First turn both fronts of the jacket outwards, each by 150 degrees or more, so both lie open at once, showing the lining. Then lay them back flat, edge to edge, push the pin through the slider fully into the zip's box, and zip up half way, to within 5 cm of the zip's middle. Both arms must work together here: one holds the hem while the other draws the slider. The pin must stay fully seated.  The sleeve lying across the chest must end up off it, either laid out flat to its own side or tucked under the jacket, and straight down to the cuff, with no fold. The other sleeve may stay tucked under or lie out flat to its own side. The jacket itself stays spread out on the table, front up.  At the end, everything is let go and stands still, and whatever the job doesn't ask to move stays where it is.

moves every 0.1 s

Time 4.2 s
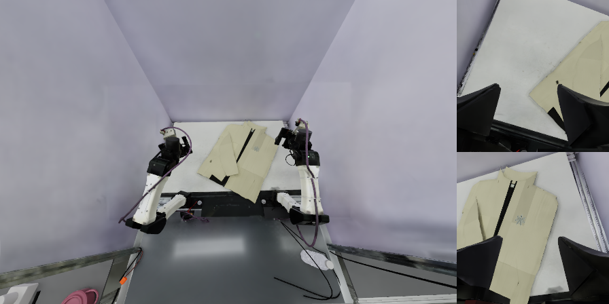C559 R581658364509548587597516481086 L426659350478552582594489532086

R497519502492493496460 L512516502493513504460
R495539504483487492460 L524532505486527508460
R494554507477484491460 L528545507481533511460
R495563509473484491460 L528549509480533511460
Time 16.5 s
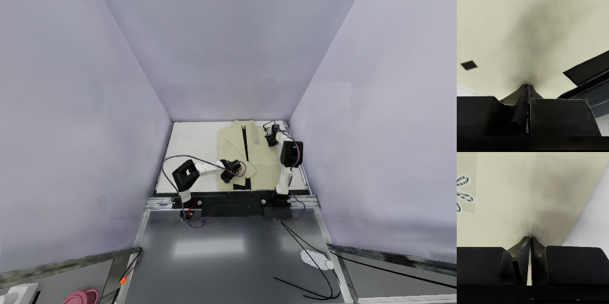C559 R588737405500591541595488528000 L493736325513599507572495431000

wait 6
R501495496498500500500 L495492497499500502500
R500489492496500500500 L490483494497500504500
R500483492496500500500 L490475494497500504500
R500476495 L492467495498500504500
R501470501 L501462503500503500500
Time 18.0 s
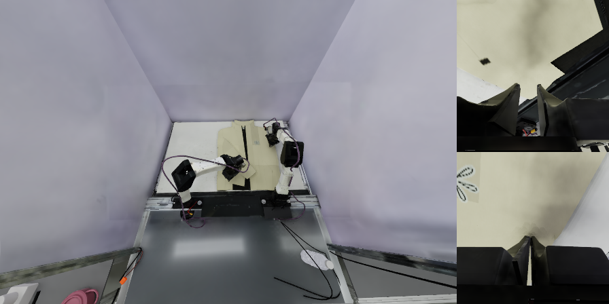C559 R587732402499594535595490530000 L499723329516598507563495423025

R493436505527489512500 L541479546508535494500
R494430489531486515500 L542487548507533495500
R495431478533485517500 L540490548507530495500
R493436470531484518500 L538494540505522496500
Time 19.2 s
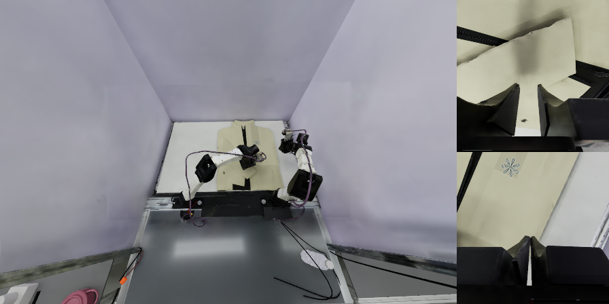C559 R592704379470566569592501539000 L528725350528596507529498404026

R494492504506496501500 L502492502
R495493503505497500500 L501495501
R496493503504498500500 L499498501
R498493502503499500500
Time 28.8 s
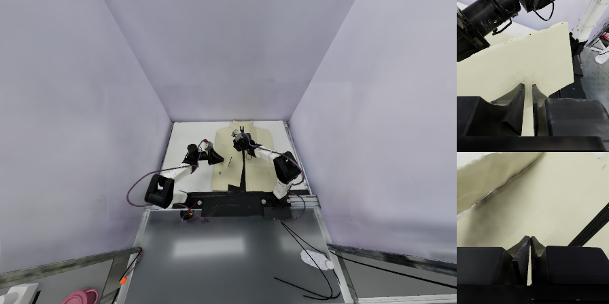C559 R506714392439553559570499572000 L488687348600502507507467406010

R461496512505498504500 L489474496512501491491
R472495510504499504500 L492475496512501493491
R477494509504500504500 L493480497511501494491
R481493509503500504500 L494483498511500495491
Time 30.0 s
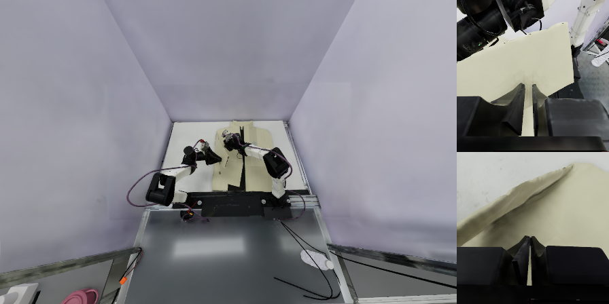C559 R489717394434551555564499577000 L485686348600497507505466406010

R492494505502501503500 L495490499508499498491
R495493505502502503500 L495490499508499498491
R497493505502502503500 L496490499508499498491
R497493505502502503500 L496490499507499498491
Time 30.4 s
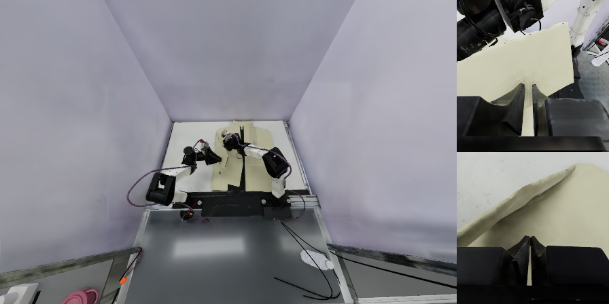C559 R488717394434551555563499577000 L484686348600497507505467406010

R497493505502502503500 L496490499507499498491
R498493505502502503500 L496489499507499498491
R498495504502501502500 L497489500507499498491
R499497503 L499490500507499498491
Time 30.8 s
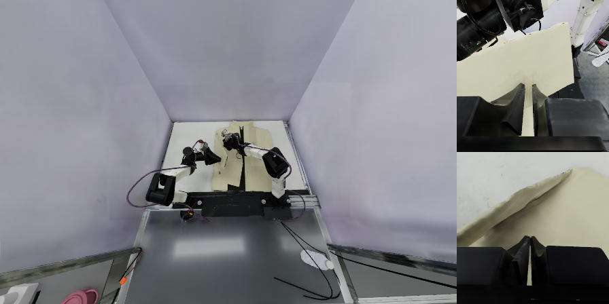C559 R487716395433548557565499576000 L483686348600496508506467406010

R500498501 L500491500507499498491
R500500500 L501492500506500499491
L501492500506500499491
L501494501505500499491
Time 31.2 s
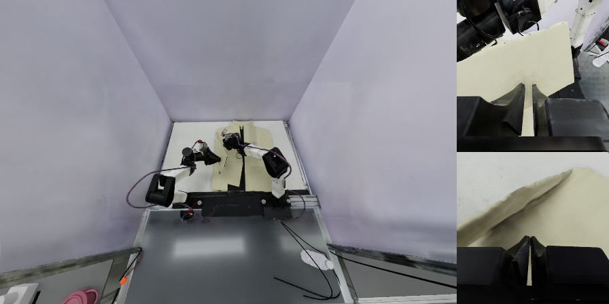C559 R487715395433548557565499576000 L483684347600495508506469405010

L501496502504500500491
L501498502
L501499502
L501499502
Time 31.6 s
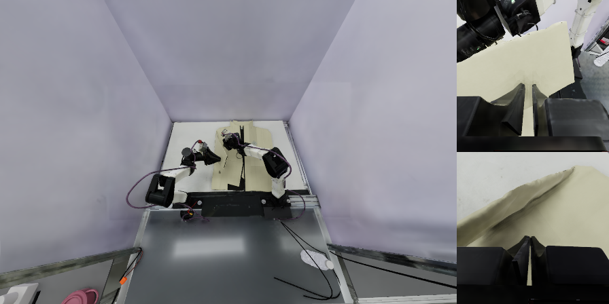C559 R487715395433548557565499576000 L483684347600495508506471404010

L501499502
L501499502
L501499501
L501498501
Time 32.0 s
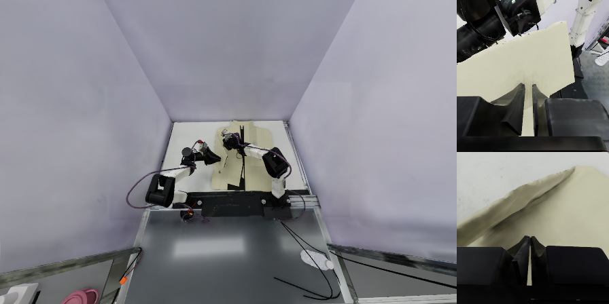C559 R487715395433548557565499576000 L483684348600495508506472404010

hold
hold
hold
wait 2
R495501499499501499500 L500500499499500500514
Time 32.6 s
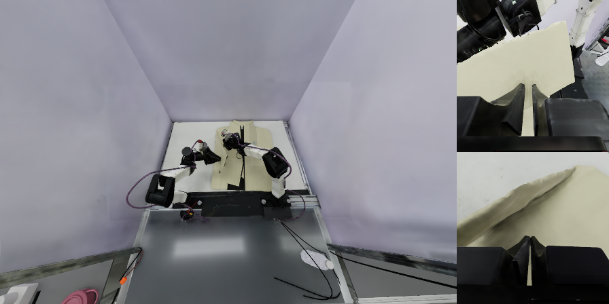C559 R487715395433548557565499576000 L483683348600495508506473404010

R489500499498502498500 L500500498499500500513
R482498500498502499500 L496508501496498502512
R479497501498502499500 L493518503491497504500
R481498501497502499500 L482520504494488511500
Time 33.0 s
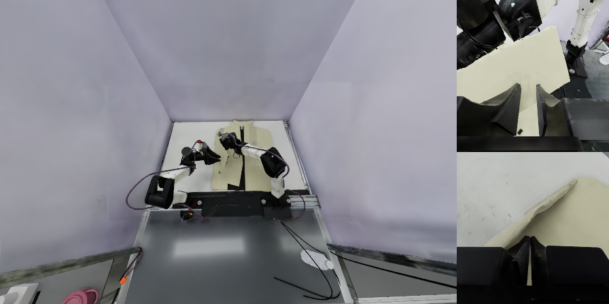C559 R480714395433547557564498577000 L483683349599496510508476403022

R482500502497502499500 L472519505498479516500
R483501502497502499500 L460511498497473520500
R484502503497502499500 L455510492493472521500
R484503503497502499500 L452520490485471521500
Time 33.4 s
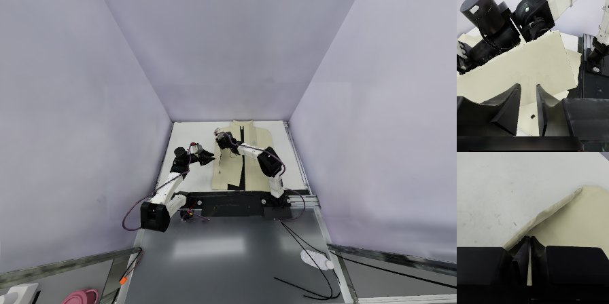C559 R474713396433547557564498577000 L472676348593506535536492407022

R484502503497502499500 L451529488479470520500
R484502503498502499500 L453529487479471518500
R484502503498502499500 L454523487482472517500
R484504505 L458517486484475511500
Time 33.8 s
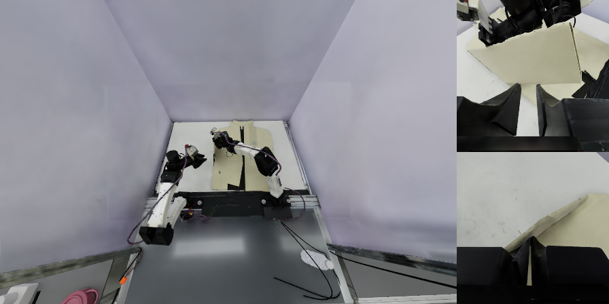C559 R467712397433547557564498577000 L459675346576522561563497422022

R484505507498501499500 L462515485483478506500
R485508510 L464519485478479498500
R486511511 L466521485474481492500
R487513512 L464524488473480489500
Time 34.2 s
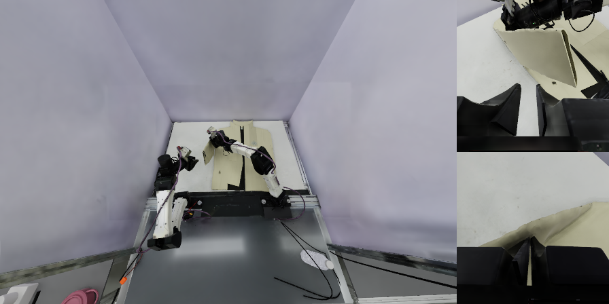C559 R462714400433547557564498577000 L445675343557530576581494441022

R487515513498501499500 L465527489473480487500
R488515513 L468529491476483486500
R488515514 L470529492479486486500
R489514514 L471531495483490486500
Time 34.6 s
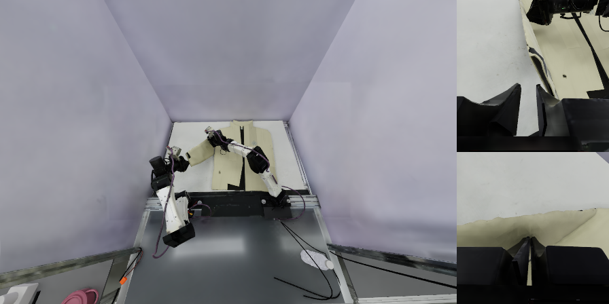C559 R457718405433547557564498577000 L430681342539542582592481466022

R488513514499501500500 L471532497486492486500
R496512511 L471536499487493486500
R504512508499502500500 L471541500488492486500
R525510501495506497500 L472548499488493486500
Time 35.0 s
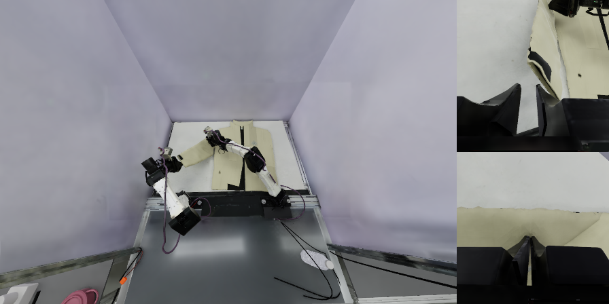C559 R454722407433547557564498577000 L416690343528550582595474483022

R544507496493511495500 L474553498488493486500
R570503485489514492500 L476555499490496490500
R588483481489517492500 L478556500491498493500
R599462479491518492500 L481558498491499495500
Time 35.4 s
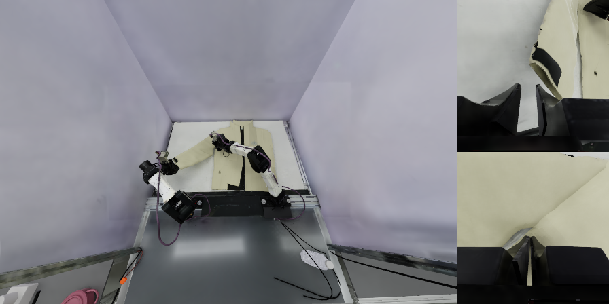C559 R472730400444562556571500571000 L406705343526558577594467493022

R602455478492519493500 L482561496490499495500
R603465472491518492500 L486560490488498493500
R604481466488517490500 L490557485487497492500
R603495465485517489500 L494547479486495493500
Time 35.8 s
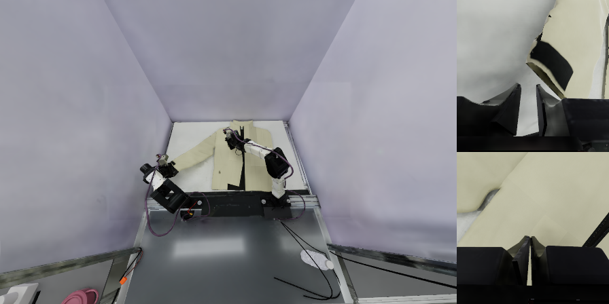C559 R501716394457568560581499559000 L399720341525566571594466499022

R600499466483517490500 L498540474485493493500
R595503469483519491500 L501528470485493493500
R592506470482519493500 L504522468485492493500
R589511471481519493500 L510512470486496493500
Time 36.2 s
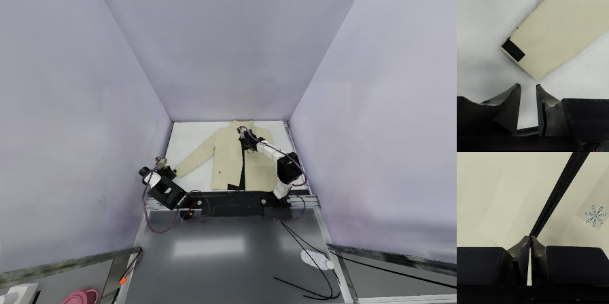C559 R528715388473577557590500543000 L394726335517575564595471508022

R587515472481519493500 L514503473488499495500
R585516472480519494500 L516489478491504498500
R583516470480518494500 L514476484494506502500
R580512476483518495500 L508464495498507505500
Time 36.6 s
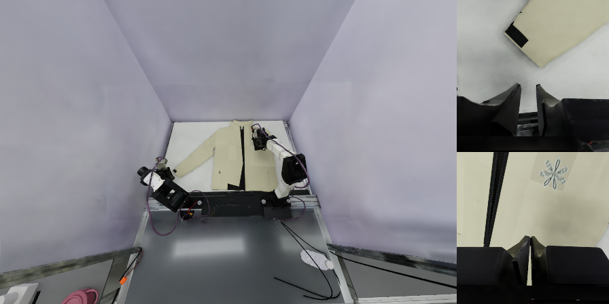C559 R554718386489586549597499523000 L393721330512580558598480507022

R578509482487519496500 L507461503501507507500
R553505485491512498500 L510475503501505501500
R529503487494506499500 L514491500499503496500
R509501487495500499500 L517505495497500491500
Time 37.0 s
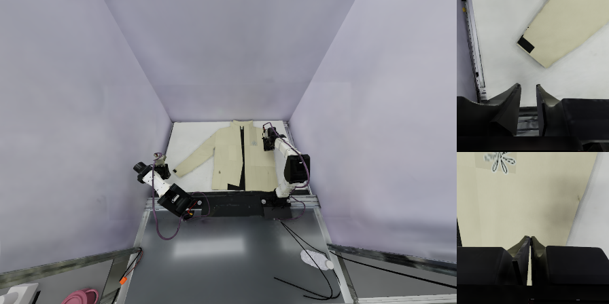C559 R571720384498589545600499507000 L391711332505579561600493501022

R501501488496498499500 L517509495497500489500
R501501489496498500500 L516508497497500489500
R501500490496499500500 L515508498498500490500
R501500491497499500500 L514507498498499490500
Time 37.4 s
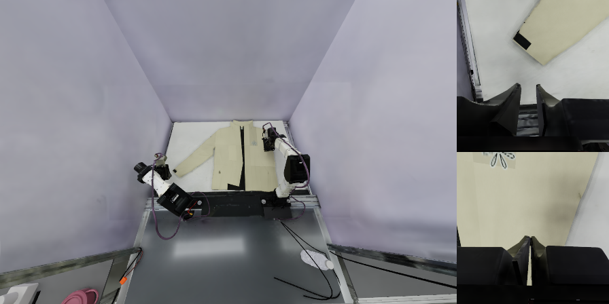C559 R571720383498591542600498508000 L392712331508581558599490501022

R501499493 L511505500500499492500
R501498496 L509503501501499494500
R501498498 L507502501501499496500
L505502501500499497500
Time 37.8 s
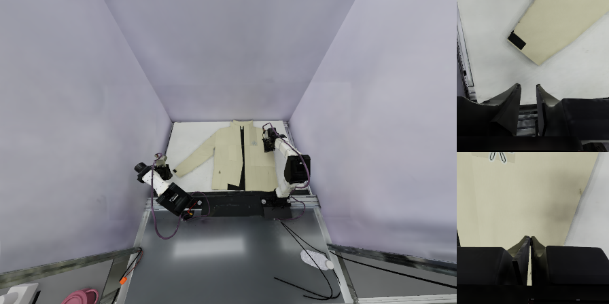C559 R571720381498591541600498509000 L394712331511580559599485501022

L504503500
L502502499
R501502500 L500502499
R500502500
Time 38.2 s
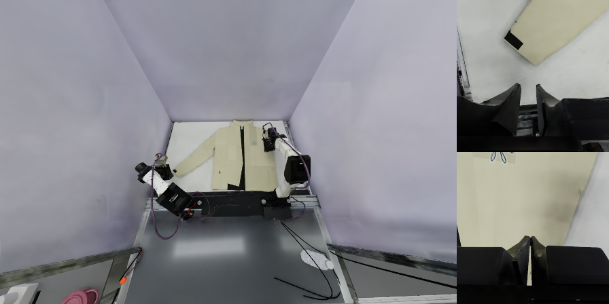C559 R571720381498591542600498509000 L395713331513580558599483502022

R500502500
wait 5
R503504498498503500500 L519499510500505502500
R505508496497505500500 L539497521500509504500
R508511495495506500500 L558494531501517506500
R510514494494508500500 L561489535504519509500
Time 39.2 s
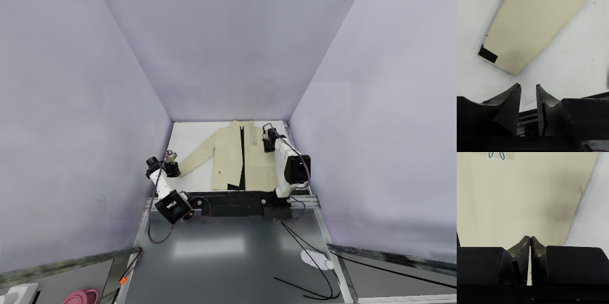C559 R571720381498591541600498508000 L410713337522580555597484483022

R511515495493509500500 L559489536505520510500
R511518493492509500500 L559491537505520510500
R511519492491509500500 L561492537505522509500
R512518491492509500500 L562491539506523509500
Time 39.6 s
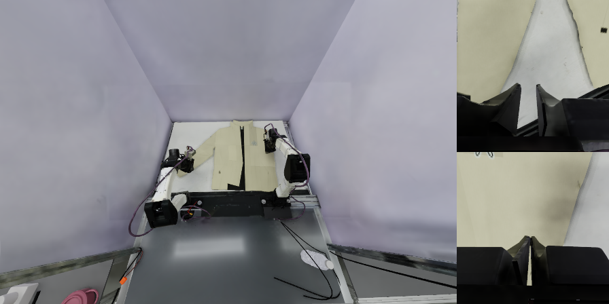C559 R574723380500593537600499502000 L433713345535582545587489452022

R512518491491510500500 L561488541508523509500
R512518491491510500500 L563483544510523508500
R512519491491510499500 L564485541508520508500
R512518491491509499500 L565489538506518508500
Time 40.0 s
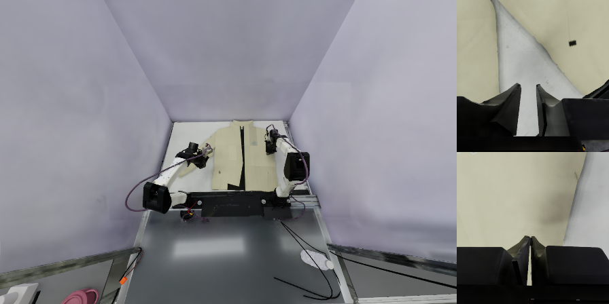C559 R576727378501595533600500496000 L455713352542585532569493428022

R512517493492509499500 L566494533503516509500
R512517494493508499500 L567498529502515509500
R510517497495507498500 L567499526501515510500
R508516498496505498500 L567501521499516511500
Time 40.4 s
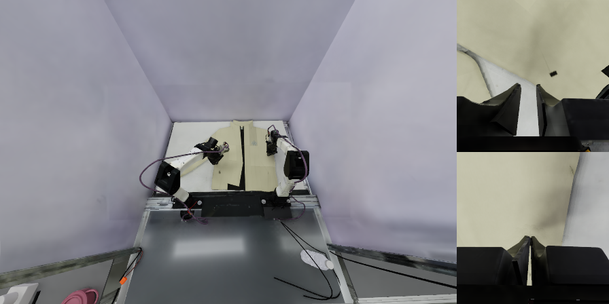C559 R578730377502596529600501491000 L478716358540589520552495415022

R506517499497504498500 L565502517497516512500
R506518500498503498500 L563504515496517512500
R506519500498503498500 L559504514497516512500
R506519501499503498500 L556505515498516512500
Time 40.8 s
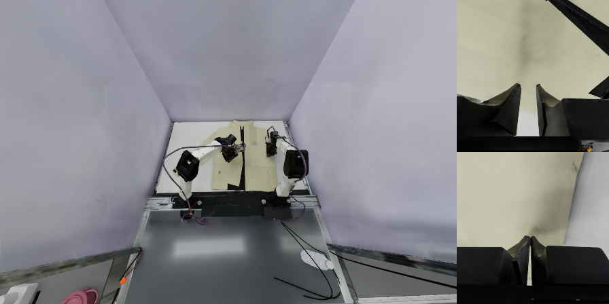C559 R578733377502596528600500491000 L502720364535593507537493407022

R505518501499503498500 L550506515500512510500
R505518502499503498500 L545507514502507509500
R505518499498503498500 L539509513503504506500
R505519497497503498500 L538509514505503504500
